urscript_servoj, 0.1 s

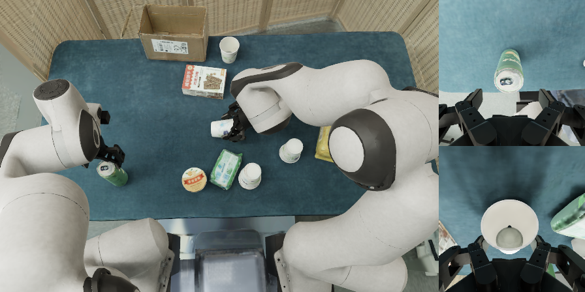R joints -18 22 40 -141 69 157 -2, 420 -4 48, -1 61 -79, -100 0 1, 63. L joints 24 -33 -6 -166 2 121 -25, 249 351 184, -22 1 -98, -2 -100 0, 85. Camera 17 15 1063, 31 0 -95, 0 -100 0
servoj([-0.3188, 0.3907, 0.6960, -2.4676, 1.2019, 2.7374, -0.0330]) # right
rq_move(65) # right
servoj([0.4129, -0.5794, -0.0961, -2.8955, 0.0320, 2.1073, -0.4428]) # left
rq_move(0) # left

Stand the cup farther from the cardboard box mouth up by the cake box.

servoj([-0.3197, 0.3639, 0.6962, -2.4766, 1.1943, 2.7237, -0.0149]) # right
